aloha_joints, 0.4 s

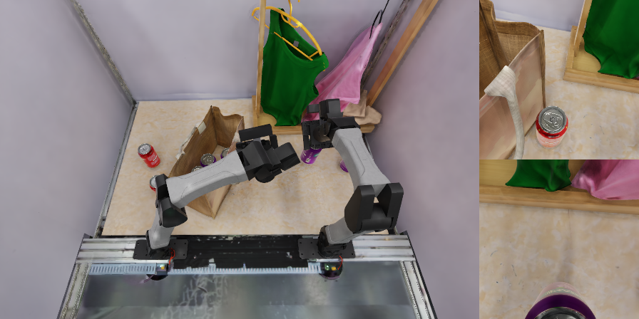R joints 4 87 77 -50 -2 -1, 341 -277 162, 49 6 -87, 10 -100 -1, 63. L joints -70 116 125 -79 -51 -73, 250 -60 241, 81 7 -59, 17 -98 11, 74. Camera -159 -17 942, 50 3 -86, 0 -100 -3
[-1.216, 2.029, 2.181, -1.373, -0.898, -1.269, 1.00, 0.070, 1.522, 1.347, -0.875, -0.027, -0.017, 0.85]

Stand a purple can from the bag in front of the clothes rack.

[-1.225, 2.052, 2.199, -1.348, -0.927, -1.285, 1.00, 0.051, 1.529, 1.152, -0.667, -0.021, -0.042, 0.62]
